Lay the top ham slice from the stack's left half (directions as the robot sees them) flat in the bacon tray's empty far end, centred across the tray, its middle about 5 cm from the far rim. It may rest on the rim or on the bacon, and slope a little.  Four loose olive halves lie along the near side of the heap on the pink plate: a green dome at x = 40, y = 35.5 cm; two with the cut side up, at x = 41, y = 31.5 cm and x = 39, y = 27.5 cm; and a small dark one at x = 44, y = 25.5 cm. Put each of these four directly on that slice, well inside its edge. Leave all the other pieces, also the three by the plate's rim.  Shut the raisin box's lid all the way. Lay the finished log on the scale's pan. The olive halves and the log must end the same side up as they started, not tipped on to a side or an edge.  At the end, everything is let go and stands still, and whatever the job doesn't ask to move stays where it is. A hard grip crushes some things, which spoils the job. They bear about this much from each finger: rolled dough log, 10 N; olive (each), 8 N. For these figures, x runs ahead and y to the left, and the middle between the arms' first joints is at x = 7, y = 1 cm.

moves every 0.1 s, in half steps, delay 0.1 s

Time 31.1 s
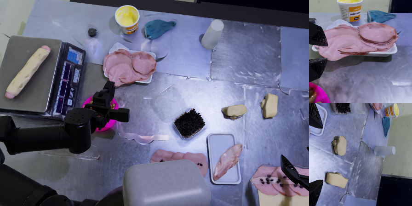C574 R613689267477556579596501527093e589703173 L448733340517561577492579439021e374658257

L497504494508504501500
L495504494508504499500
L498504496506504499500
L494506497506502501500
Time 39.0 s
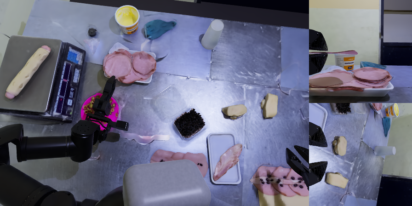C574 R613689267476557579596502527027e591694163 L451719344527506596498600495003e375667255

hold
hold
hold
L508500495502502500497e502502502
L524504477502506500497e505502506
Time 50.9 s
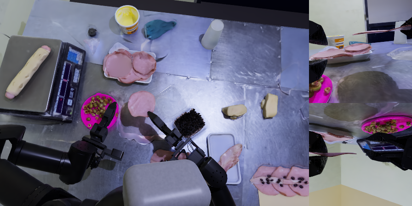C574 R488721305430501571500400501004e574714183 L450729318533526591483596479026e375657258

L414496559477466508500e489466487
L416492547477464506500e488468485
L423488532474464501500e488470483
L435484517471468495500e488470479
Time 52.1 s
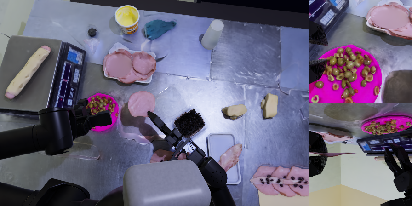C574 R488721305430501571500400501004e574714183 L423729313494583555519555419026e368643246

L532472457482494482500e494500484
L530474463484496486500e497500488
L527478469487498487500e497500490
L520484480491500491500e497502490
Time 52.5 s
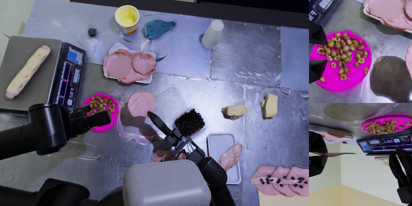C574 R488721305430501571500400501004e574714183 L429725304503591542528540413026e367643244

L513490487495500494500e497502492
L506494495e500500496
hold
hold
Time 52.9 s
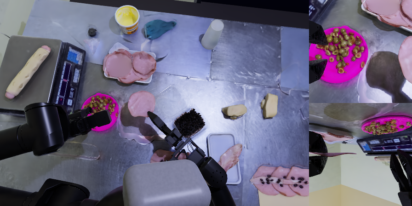C574 R488721305430501571500400501004e574714183 L431723301506592539529536411026e367643243

hold
hold
L496508498494498499500e502496504
L484530498478490500500e508482521
L466552499462482502500e519462546
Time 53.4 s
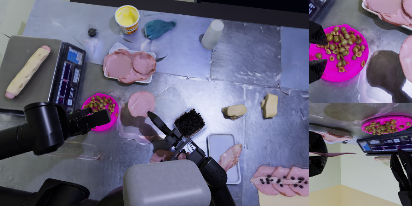C574 R488721305430501571500400501004e574714183 L430725301506593536531532410026e367642244

L452564503452478503500e530452561
L443560508454474505500e535452563
L443548512465476508500e536460557
L461530510479484506500e526476538
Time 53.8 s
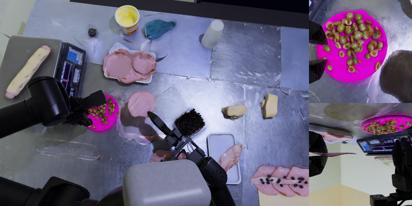C574 R488721305430501571500400501004e574714183 L422736301502600507544505411026e372634254

L482514504492494503500e512490517
L496504500
hold
hold
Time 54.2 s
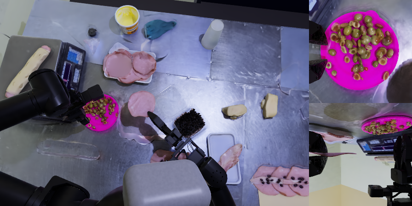C574 R488721305430501571500400501004e574714183 L418738302500600500549500413026e375632258

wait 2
L500506500
L500514500
L500518498
L498518498
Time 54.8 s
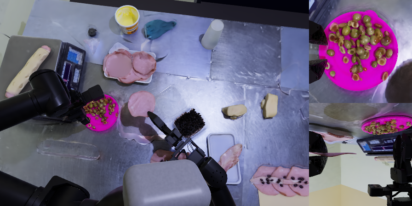C574 R488721305430501571500400501004e574714183 L419740302500600501548501412026e375632258

L498514498
L498514498
L498512498e507494507
L498512498e507492507
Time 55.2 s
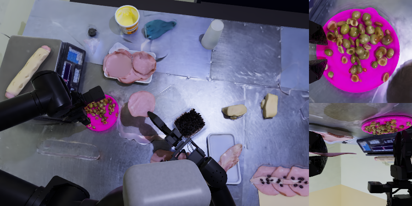C574 R488721305430501571500400501004e574714183 L419742302500600501548500412026e376632259

L498508498
L498508500
L500508498
L498508498
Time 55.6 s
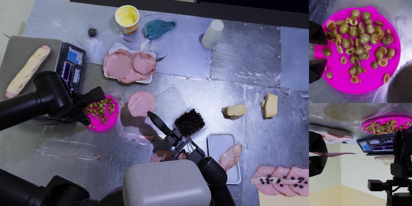C574 R488721305430501571500400501004e574714183 L418744302500600501548501412026e376631260

L500508498
L500508498
L500508498
L498506498
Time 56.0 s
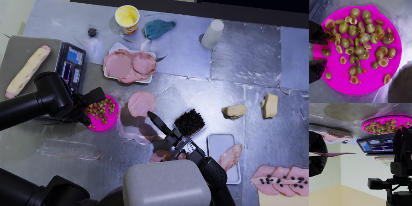C574 R488721305430501571500400501004e574714183 L419745302500600501548501412026e376632260

L498506498
L500508498
L500508498
L500506498
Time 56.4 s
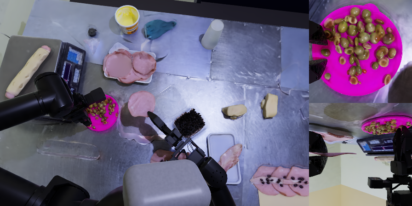C574 R488721305430501571500400501004e574714183 L419746302500600501548501412026e377632261

L498506498
L498506498
L498506498
L500504498
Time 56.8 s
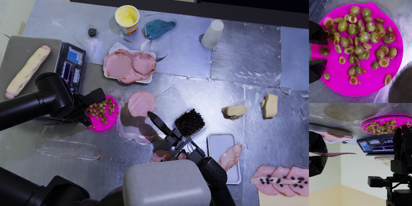C574 R488721305430501571500400501004e574714183 L418747302500600501548501412026e377632261

hold
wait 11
L498500500
L498496500
L500496500500498500495
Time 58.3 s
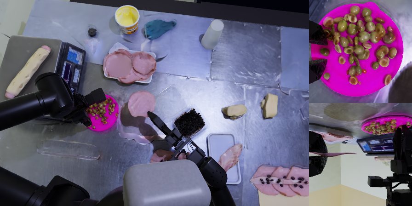C574 R488721305430501571500400501004e574714183 L418747302500600500548501412026e377632261

L500498500500498500495
L500498500500500500495
L500498500500500500495
L500498500500500500495
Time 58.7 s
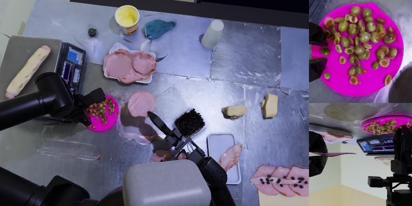C574 R488721305430501571500400501004e574714183 L418747302500600500549500413021e377632261

L500498500500500500495
hold
hold
hold
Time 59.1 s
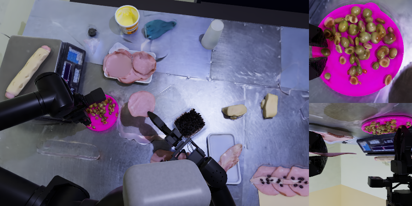C574 R488721305430501571500400501004e574714183 L418746302499600500549501413017e377632261

hold
L500490500
L500480500
L500474502
L502472502
L502470502
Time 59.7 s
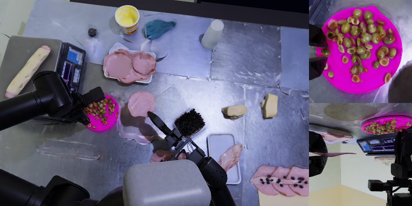C574 R488721305430501571500400501004e574714183 L418743302499600500549500413017e376631259

L500470502
L500470502
L502470502
L502478504
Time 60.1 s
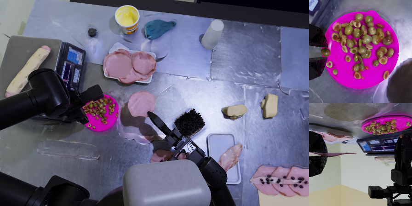C574 R488721305430501571500400501004e574714183 L418737302499600500549500413017e375629258

L500478504e504478498
L500474500e506474495
L498470502
L498472500
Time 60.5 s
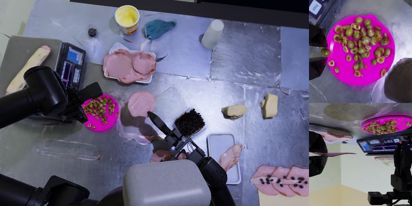C574 R488721305430501571500400501004e574714183 L419732302500600500549500413017e376626257

L498470500
L500470502
L500478504e508474495
L500480502e508470495
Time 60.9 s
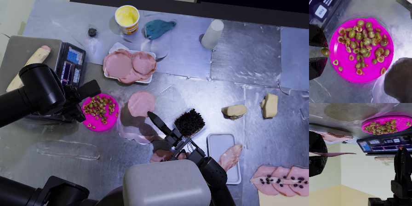C574 R488721305430501571500400501004e574714183 L419726302500600500549500413017e376624255

L494474499
L498470500
L498470502
L500470502e511466491
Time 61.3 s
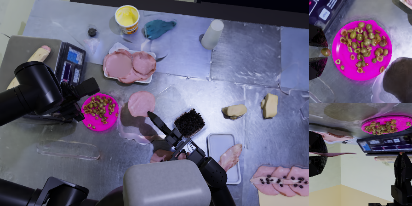C574 R488721305430501571500400501004e574714183 L418721302500600500549500413017e376619254

L498470504e513460491
L494478503
L496492500
hold
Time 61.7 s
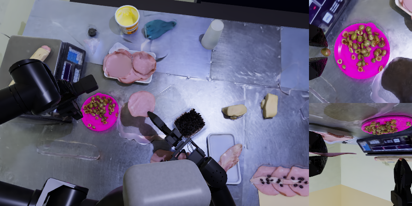C574 R488721305430501571500400501004e574714183 L419716302500600500549500413017e378614252

hold
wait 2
L500498504e507492505
L506488518500500504500e522478518
L518476536503500508500e544460534
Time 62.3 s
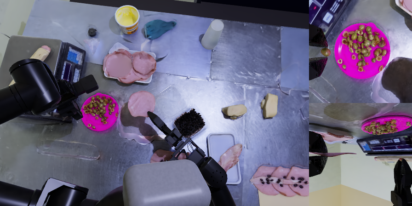C574 R488721305430501571500400501004e574714183 L419716302499600500549500413017e380613253

L538468554505504510500e567448549
L567466564505506510500e591446563
L601474564505510508500e612452573
L637486558505516506500e627464578
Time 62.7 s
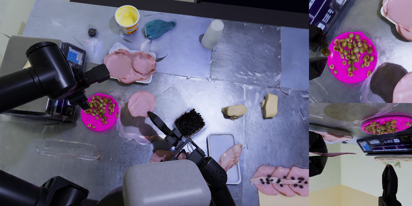C574 R488721305430501571500400501004e574714183 L429710312494600503547505412017e394604263

L667502541502520502500e638480576
L689516517498520496500e640496568
L690528493495520492500e630510557
L672532476495518490500e613520543
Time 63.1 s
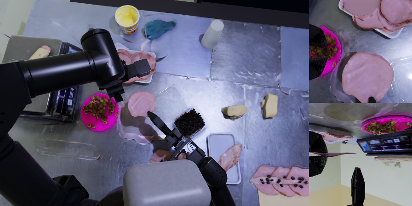C574 R488721305430501571500400501004e574714183 L462710318495600504536505407017e419599276

L637528468493516493500e587520529
L586518475495510494500e556516518
L537508488e523508508
L508504499
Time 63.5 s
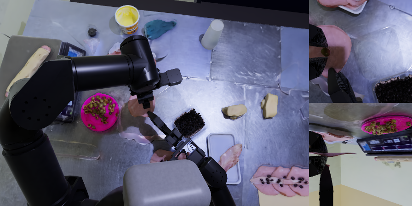C574 R488721305430501571500400501004e574714183 L486714313500600500528500404017e435602282

hold
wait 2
L502514502
L502524502
L498530498
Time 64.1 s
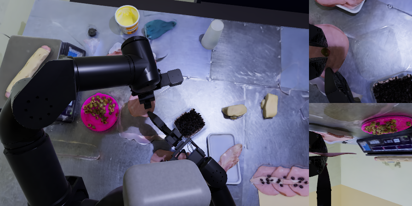C574 R488721305430501571500400501004e574714183 L487716313500600501528500404017e435603282

L498520498
L498510498e491522513
L500504500500500500505e491518511
L504502500498500498505
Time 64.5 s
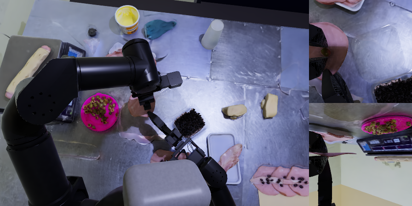C574 R488721305430501571500400501004e574714183 L486719313499600501528501404017e435606284

hold
hold
hold
hold
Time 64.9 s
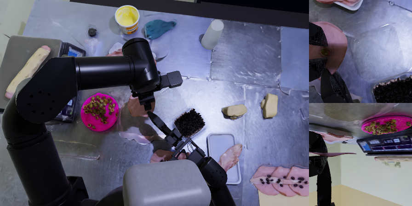C574 R488721305430501571500400501004e574714183 L486720313500600500528500404021e434607285

hold
L498488500
L496476498
L496468502
L496470502
L488474499e479498496
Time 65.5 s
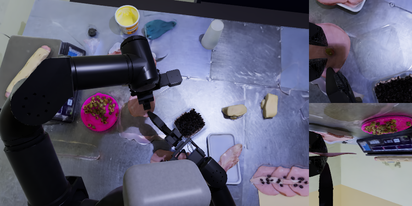C574 R488721305430501571500400501004e574714183 L485716313500600499528499404021e433605284

L482478498e472500497
L479480496
L478480496
L478478498
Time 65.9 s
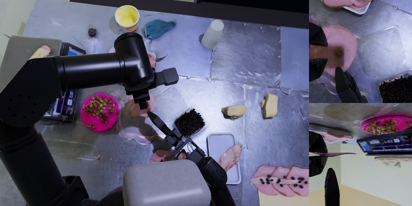C574 R488721305430501571500400501004e574714183 L482711312500600499528500404021e428604282

L478480496
L478480496
L478480496
L488486499
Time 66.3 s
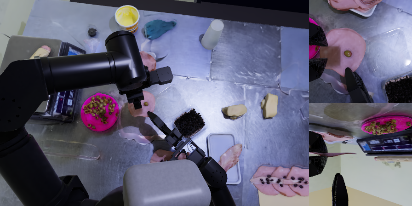C574 R488721305430501571500400501004e574714183 L477708312500600500528500404021e424603280

L496494500
Le505490493
Le505490493
hold
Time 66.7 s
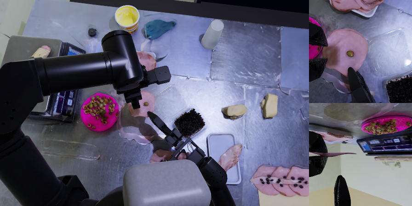C574 R488721305430501571500400501004e574714183 L476707311500600500528499404021e422602279

hold
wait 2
L496504502502496500500e498498498
L479514508502486498500e481500494
L457528512503474494500e457506490
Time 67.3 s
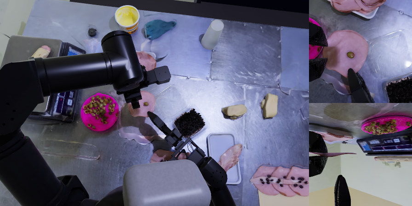C574 R488721305430501571500400501004e574714183 L475707312500600501530501405021e421601279

L434542519503460490500e432512485
L415552515503448488500e417518478
L399562510503436490500e409526471
L387568497499428494500e408532467
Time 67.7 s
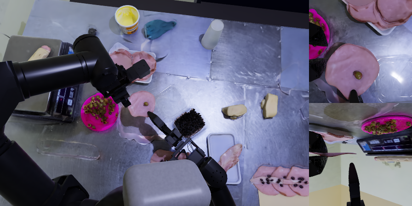C574 R488721305430501571500400501004e574714183 L463716316507600506557501418021e409604276

L382572482496424498500e410538463
L382574464492424501500e415540458
L392570449488430503500e425540459
L407562439486440505500e438538462
